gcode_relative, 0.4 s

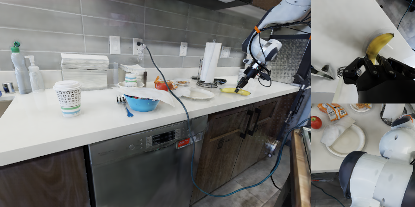R 438 -420 25, 39 12 -91, -29 96 0, 34. Camera 236 720 273, 58 -73 -36, -76 -64 7

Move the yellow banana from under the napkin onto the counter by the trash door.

G91 G1 X-0.1 Y-0.7 Z0.7 A0.1 B0.0 C0.2 S58.9
